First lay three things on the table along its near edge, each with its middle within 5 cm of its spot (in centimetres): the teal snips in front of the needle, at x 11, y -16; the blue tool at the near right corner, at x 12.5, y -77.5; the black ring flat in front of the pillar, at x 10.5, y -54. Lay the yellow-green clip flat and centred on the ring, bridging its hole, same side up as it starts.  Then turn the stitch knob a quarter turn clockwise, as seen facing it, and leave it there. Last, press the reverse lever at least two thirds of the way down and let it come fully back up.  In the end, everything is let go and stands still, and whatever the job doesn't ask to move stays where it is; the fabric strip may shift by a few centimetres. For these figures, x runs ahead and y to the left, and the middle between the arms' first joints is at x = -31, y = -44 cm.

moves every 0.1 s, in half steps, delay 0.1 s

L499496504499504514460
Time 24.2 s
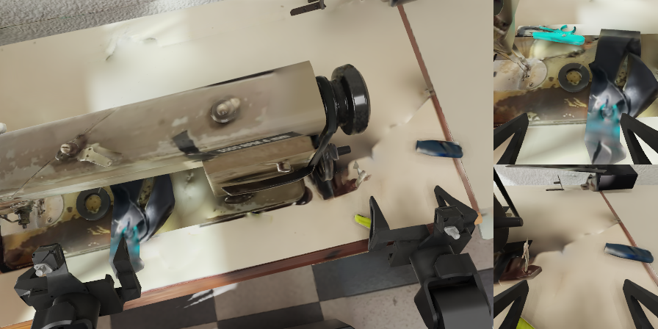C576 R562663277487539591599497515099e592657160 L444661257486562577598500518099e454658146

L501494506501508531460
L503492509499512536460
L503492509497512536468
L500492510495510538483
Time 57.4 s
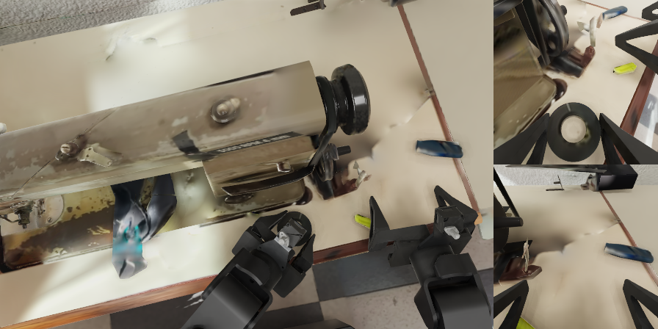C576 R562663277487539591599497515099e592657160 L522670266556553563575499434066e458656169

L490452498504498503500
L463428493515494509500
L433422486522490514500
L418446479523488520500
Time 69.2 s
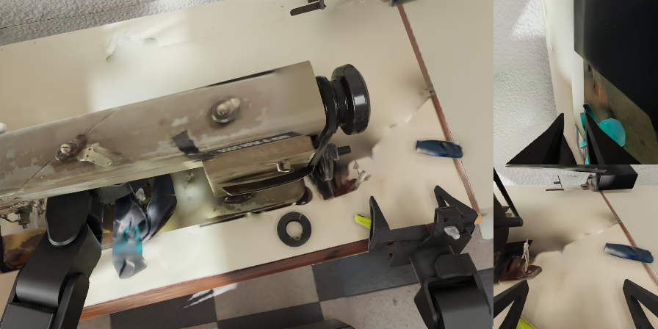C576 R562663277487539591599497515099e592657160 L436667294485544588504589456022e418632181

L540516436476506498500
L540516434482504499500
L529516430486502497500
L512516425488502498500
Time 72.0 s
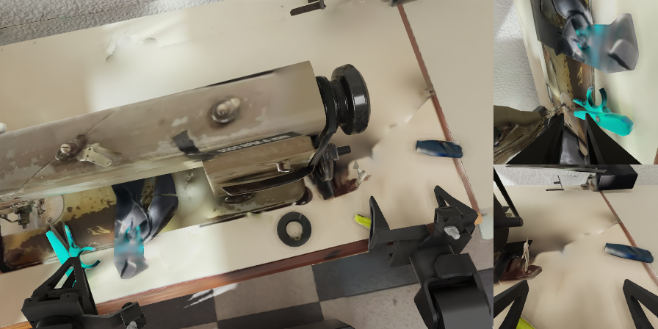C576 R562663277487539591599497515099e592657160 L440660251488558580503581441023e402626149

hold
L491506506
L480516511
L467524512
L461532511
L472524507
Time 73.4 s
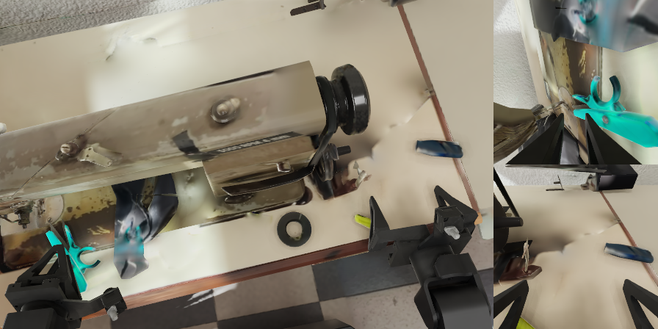C576 R562663277487539591599497515099e592657160 L432664256489557582504582443023e401625150

L499526494
L501524494
L503520494
L503516494
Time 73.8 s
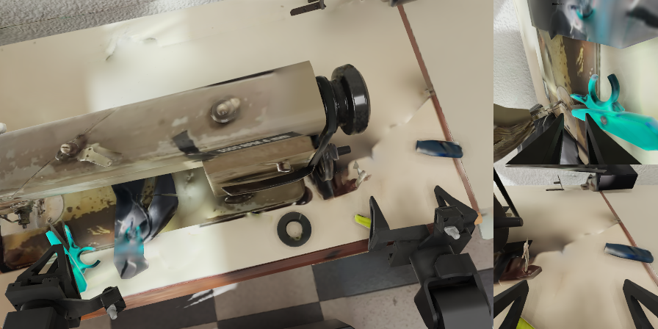C576 R562663277487539591599497515099e592657160 L431665256488556582504582444023e401625150

L503516494
L503516494
L501512496
L500506498
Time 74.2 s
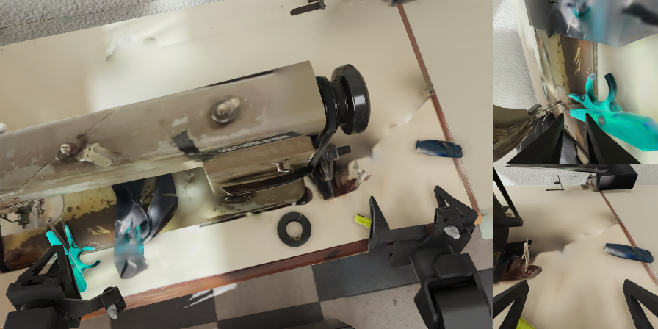C576 R562663277487539591599497515099e592657160 L431666256488557581503582443023e401625150

L500504498
L502504498
L502504498
L502504498
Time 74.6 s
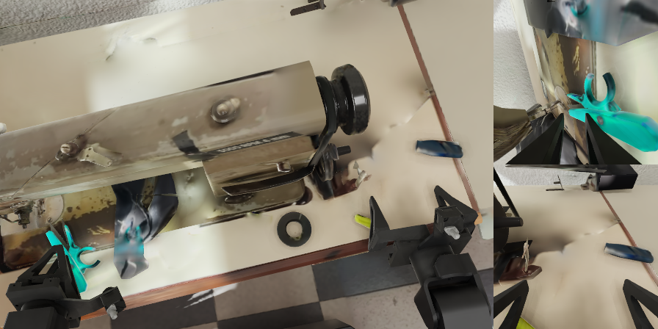C576 R562663277487539591599497515099e592657160 L431666256488557581503582443023e401625150

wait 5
L502506498
L502510498
L500512498
L500500500500500500500
hold
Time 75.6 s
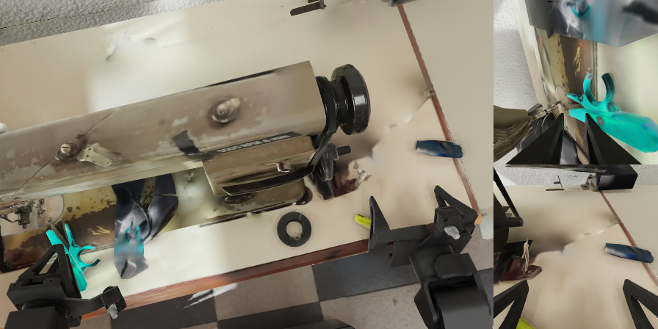C576 R562663277487539591599497515099e592657160 L431666257488556582503583444023e401625150

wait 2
L502506498
L503512496496502497500
L500512490
L493512482
L487514471
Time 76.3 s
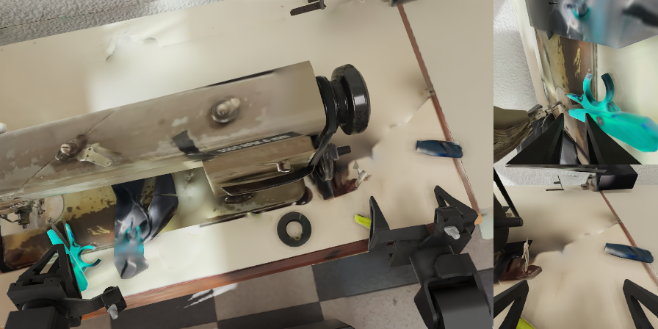C576 R562663277487539591599497515099e592657160 L431666256489556582504583445023e401625149

L482514462
L476514455
L470514452495498503500
L473514457495498503500
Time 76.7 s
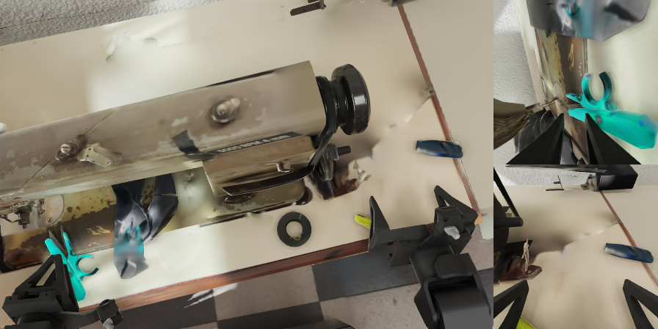C576 R562663277487539591599497515099e592657160 L430666251490555583504584446022e400623145

L477514461493500503500
L481498472493500503500
L483482481494500501500
L490456490
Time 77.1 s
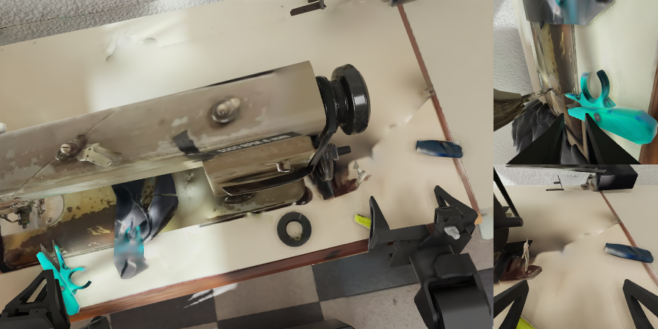C576 R562663277487539591599497515099e592657160 L428666246490557581504582443022e397620141

L492432499
L495438507506500503500
L494456513508500503500
L494478509
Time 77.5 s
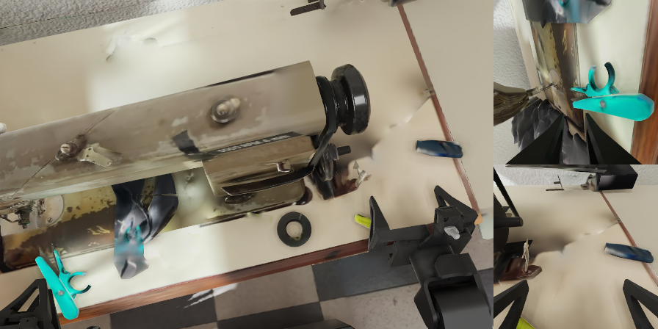C576 R562663277487539591599497515099e592657160 L428662244490560579504580440023e396617140

L494478509
L494478509
L494478509
L492480509
L493486505
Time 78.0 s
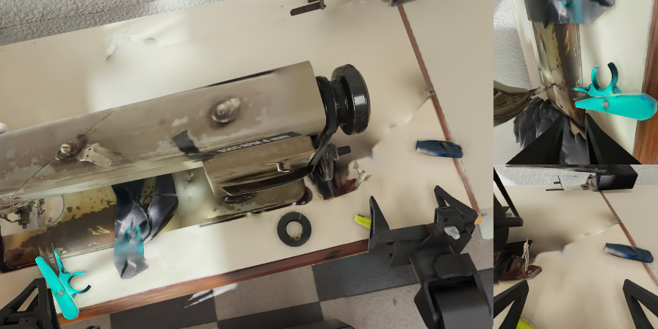C576 R562663277487539591599497515099e592657160 L428660245489559580503581441023e395616140

L498494502
hold
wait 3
R519500509496506499500
R538498517494512501500
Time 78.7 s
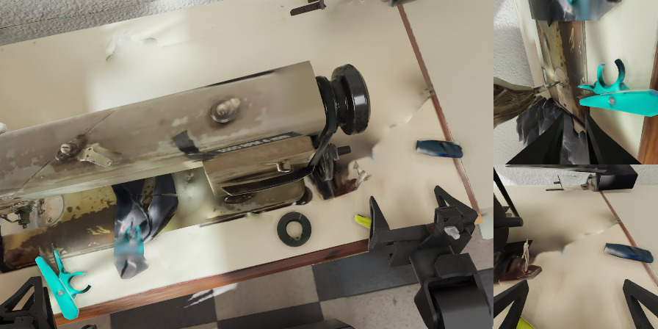C576 R563664277488540591599497514099e592657161 L427660245489559580503581441023e395616140

R554492536492520501500
R562490550489526502500
R541490542494518501500
R534498537494514501500
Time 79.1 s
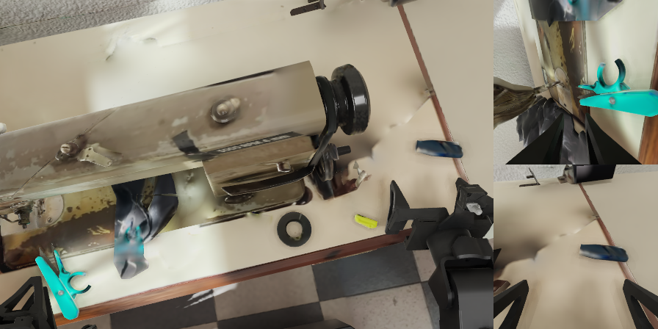C576 R573661284500545589600499501099e591657167 L427660245489559580503581441023e395616140

R533508532492516501500
R536504537494516501500
R525502533495512503500
R513504519496508501500
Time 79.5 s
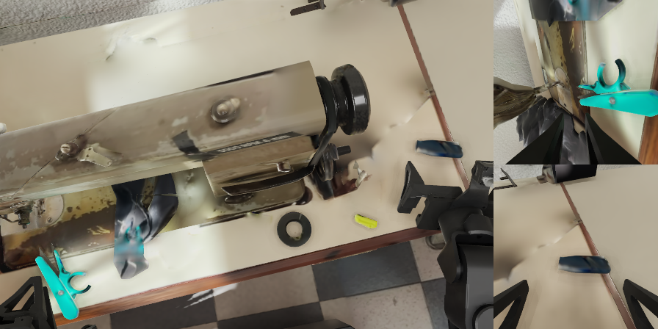C576 R579662289507549587600499492099e589657173 L427660245489559580503581441023e395616140

R509508516496506501500
R507508518498506502500
R509508520498506502500
R509506518
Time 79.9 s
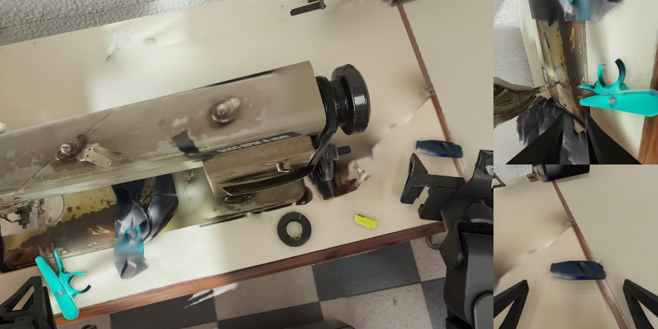C576 R580663291510551585599499489099e589657176 L427660245489559580503581441023e395616140

R509506516498504502500
R511506516496506501500
R511504518498506502500
R506502513
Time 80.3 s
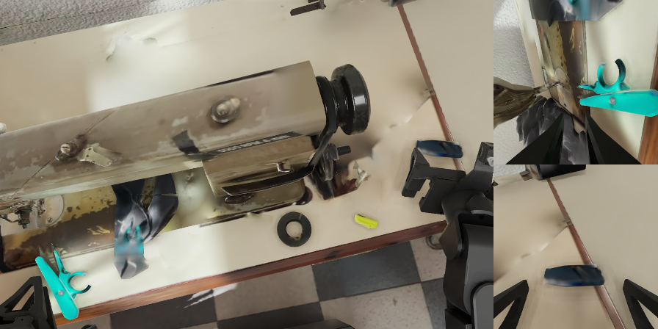C576 R582664294512553584599500486099e588657178 L427660245489559580503581441023e395616140

R503502507
R501502504
R501502504
R501500504
R501500504
R501500504
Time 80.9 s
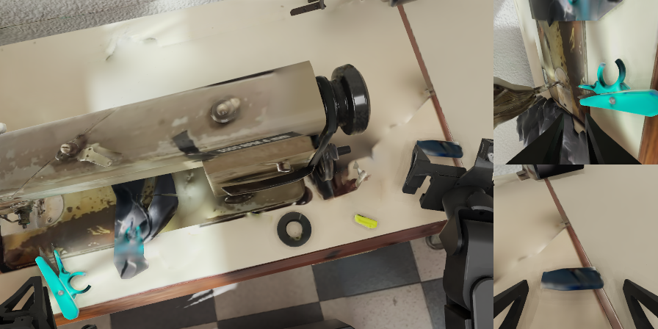C576 R582665294512553584599500486099e588657179 L427660245489559580503581441023e395616140

hold
hold
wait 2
R500504512
R498510522
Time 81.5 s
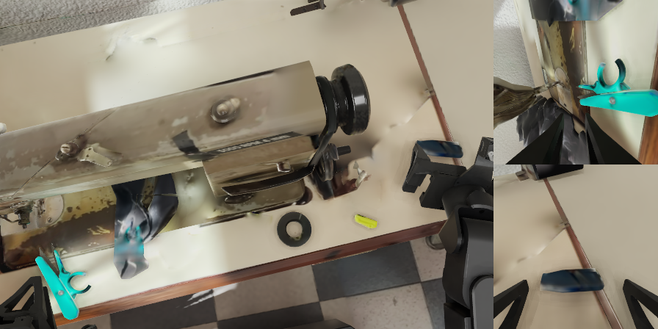C576 R582665295512553584599500485099e587657180 L427660245489559580503581441023e395616140

R497510518
R497512514
R497512514
R497510516
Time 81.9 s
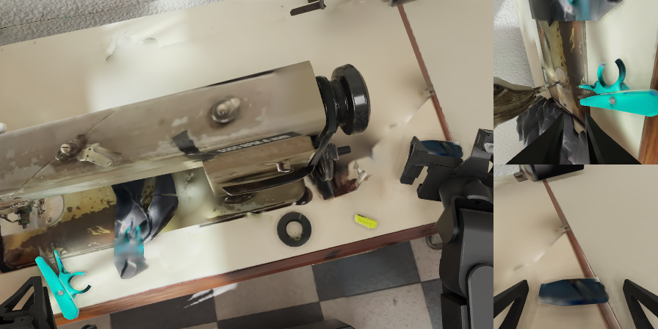C576 R582667299513553584599500485099e587656183 L427660245489559580503581441023e395616140

R496506513
R497512504
R496516497
R497514495
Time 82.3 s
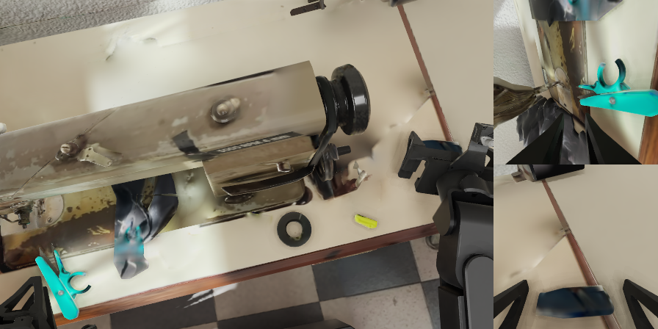C576 R582668301513552584599500485099e587656184 L427660245489559580503581441023e395616140

R495516493
R497516491
R496516491
R497512491
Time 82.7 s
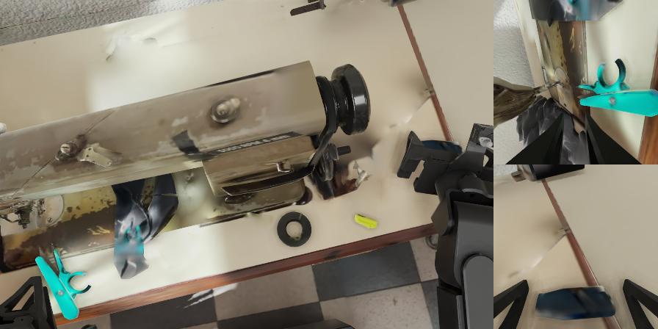C576 R582668301513552584599500485099e586656184 L427660245489559580503581441023e395616140

R497512491
R497512491
R497512491
R497510491
R497510493
R499506496
hold
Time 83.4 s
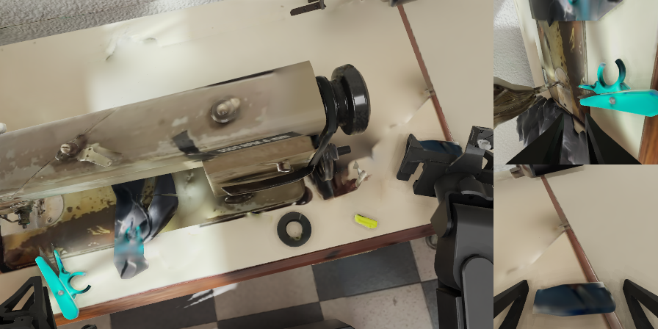C576 R582669300513553584599500485099e586656184 L427660245489559580503581441023e395616140

hold
R500506498
R500508500
R500512500
R498512500
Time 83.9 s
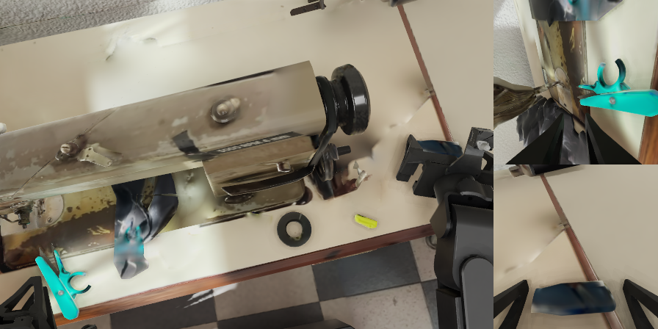C576 R582670300513552584599500485099e586656183 L427660245489559580503581441023e395616140

R498514498
R500500500500500500500
hold
R500498500
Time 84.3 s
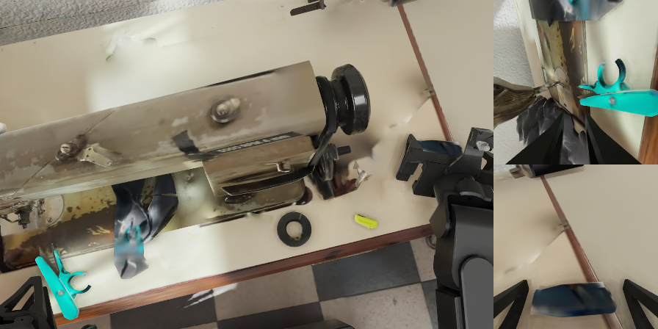C576 R582670300513551585599500485099e586656183 L427660245489559580503581441023e395616140

hold
R500498500500500500460
R500498500500500500460
R502498500500500500460
R500498500502500500460
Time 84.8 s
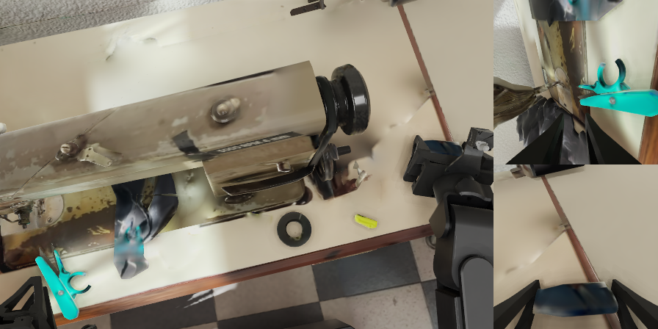C576 R582670300513552585599500485075e586656183 L427660245489559580503581441023e395616140

R502498500502500500460
R500500498500500500460
hold
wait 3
R500476498
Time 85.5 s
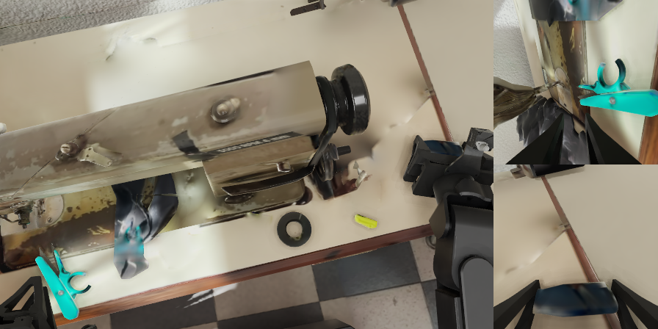C576 R582670300513551585599500485075e586656183 L427660245489559580503581441023e395616140

R500454498
R496430475
R488416453506500499490
R486450443509500497490
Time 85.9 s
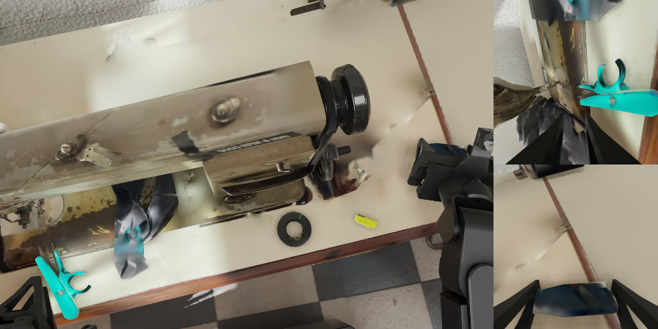C576 R582662294514555583599500484074e586657180 L427660245489559580503581441023e395616140

R480486452508498499490
R482512456
R488506467
R490502486
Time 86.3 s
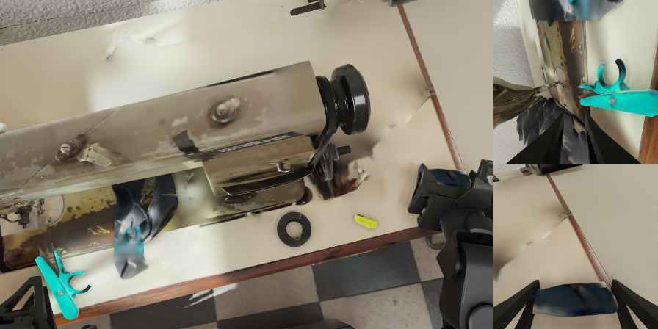C576 R580664285513554583599500485074e586658171 L427660245489559580503581441023e395616140

R490504498
R493508503
R494514501
R494520501
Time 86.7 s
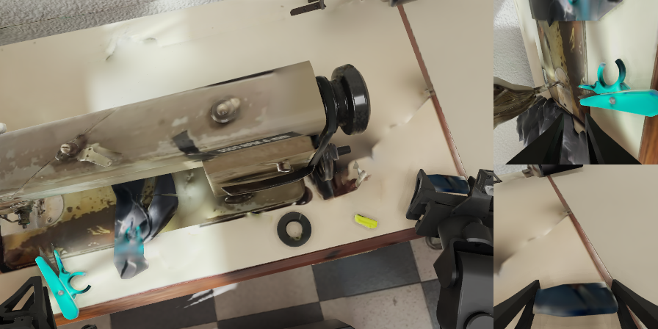C576 R580665284513551585599500485074e586658169 L427660245489559580503581441023e395616140

R492522501
R494516501
R494514501
R493512503
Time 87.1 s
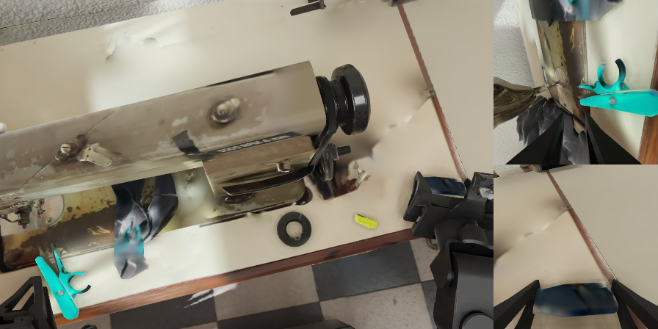C576 R580667284513551585599500485074e585658168 L427660245489559580503581441023e395616140

R493510503
R493506503
R493502503
R493502503
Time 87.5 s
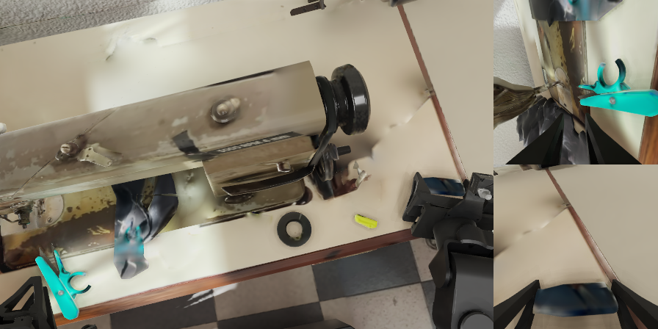C576 R580668284513551585599500485074e585658168 L427660245489559580503581441023e395616140

R493502503
R493502503
R493502503
R496500501
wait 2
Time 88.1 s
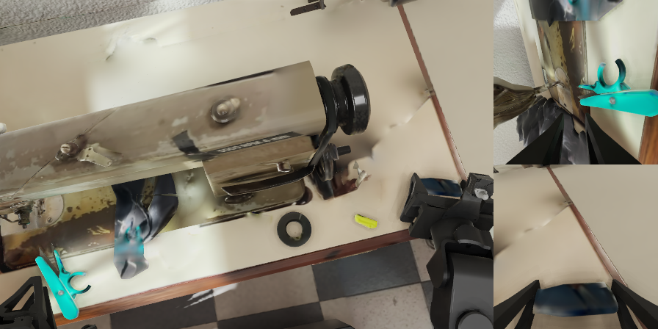C576 R579669284513552584599500485074e585658168 L427660245489559580503581441023e395616140

R500496502
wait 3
R500496502500500500518
R500494502500500500518
R500472502502498500516
R498448502502496500500
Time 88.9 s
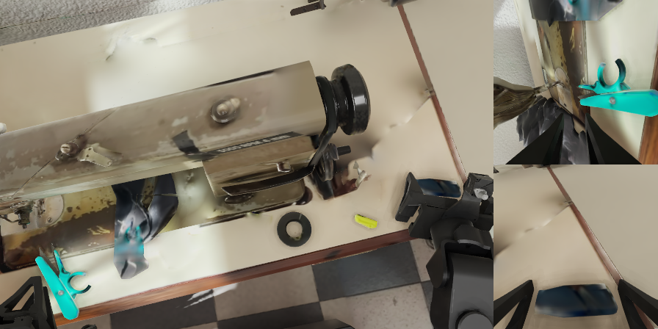C576 R579670283513554583599500485090e586658168 L427660245489559580503581441023e395616140

R492420499504482499500
R482408497506470499500
R491422492507466495500
R490448488505466497500
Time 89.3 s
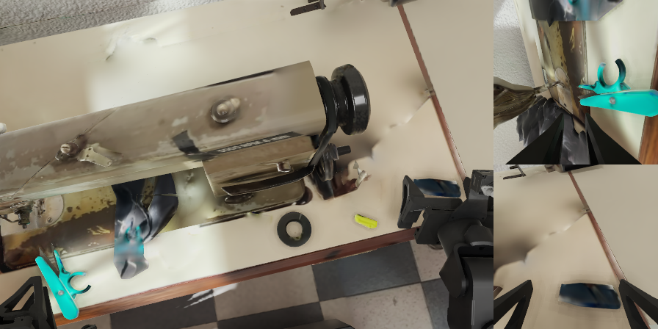C576 R574658282496554584600502504090e592657169 L427660245489559580503581441023e395616140

R485476483501464496500
R482494476499464496500
R485506473497464495500
R482508474497464495500
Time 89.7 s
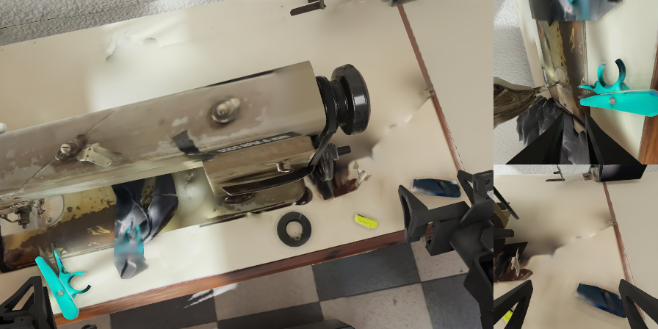C576 R567655279473554580595502531090e604653170 L427660245489559580503581441023e395616140

R486512477497464493500
R484518479497464495500
R488528477493466495500
R488530477493466495500
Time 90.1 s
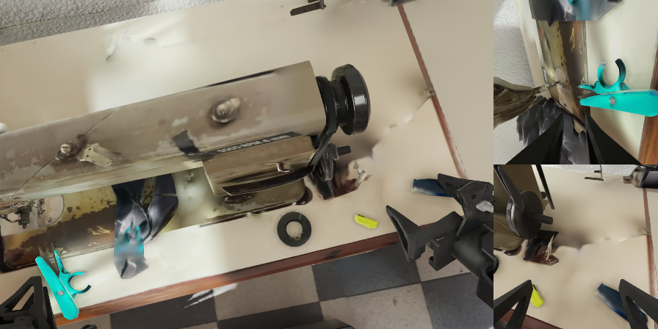C576 R561656274453555569583501556090e614649172 L427660245489559580503581441023e395616140

R487528481495466493500
R487526483495466493500
R486520489497468495500
R490512498501472496500
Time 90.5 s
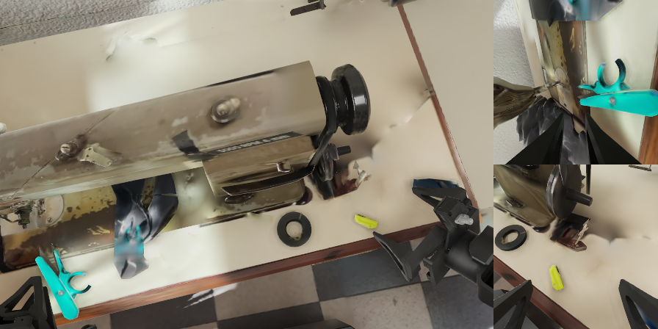C576 R556661269438558553566501575090e621644175 L427660245489559580503581441023e395616140

R496512499499478496500
R504508503499490496500
R503504505500492498500
R500504502500488498500
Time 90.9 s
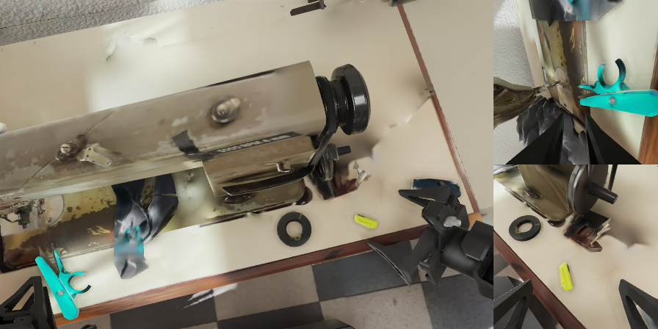C576 R553663267433559545556500583090e623641179 L427660245489559580503581441023e395616140

R500506502499488496500
R502504502501488496500
R500506500500488498500
R503504505500492498500
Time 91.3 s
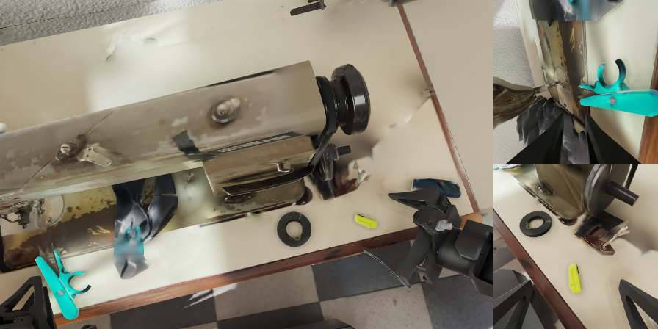C576 R551665265429559538548500588090e624640182 L427660245489559580503581441023e395616140

R509500508
R508496510
R509496508
R509496508
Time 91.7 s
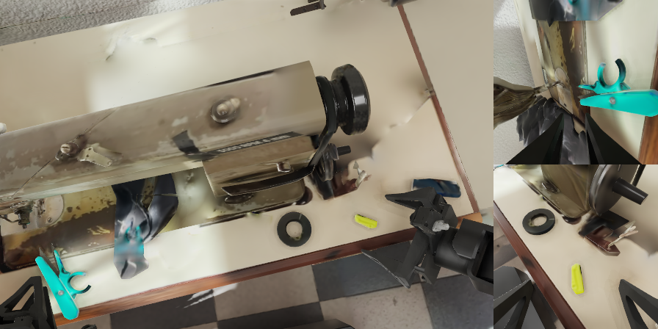C576 R551665266429560537546500589090e625640183 L427660245489559580503581441023e395616140

R509496508
R507496507
R504498503
hold
hold
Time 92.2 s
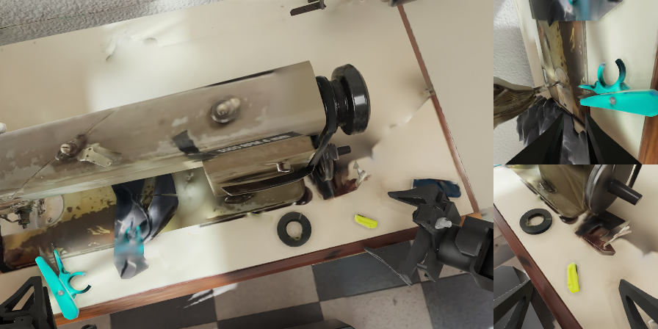C576 R552665266429560538547500589090e625639184 L427660245489559580503581441023e395616140

hold
R489508504498500498460
R481514507498500498460
R479512506500500500462
R479514506500500500483
